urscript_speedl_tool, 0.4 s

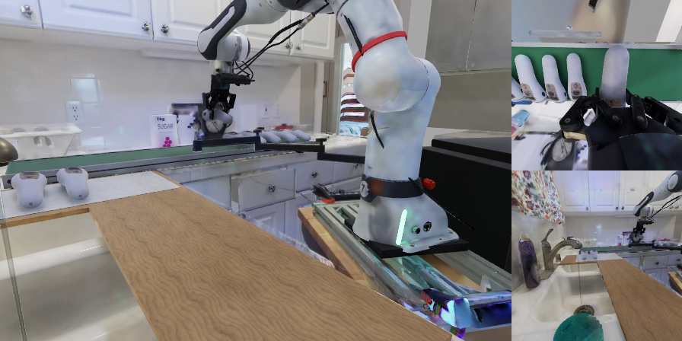R -152 63 1245, -10 98 14, -80 0 -60, 58. Camera 237, 0 22 97, 100 0 0

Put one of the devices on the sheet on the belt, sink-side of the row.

speedl(in_tool([-0.003, -0.017, 0.141, 0.00, 0.01, 0.01]), a=5)
rq_move(202)
